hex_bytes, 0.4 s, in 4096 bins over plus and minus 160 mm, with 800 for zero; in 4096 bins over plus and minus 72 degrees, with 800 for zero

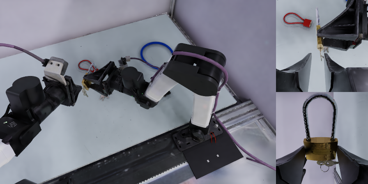R -194 555 386, -89 7 46, 8 100 0, 57. L -226 506 329, 28 36 89, 95 0 -30, 21. Camera 700, -1 86 51, 100 1 0

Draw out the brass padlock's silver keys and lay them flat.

7D07F87F67FE8347F7D077FD7F4800800800800BF9
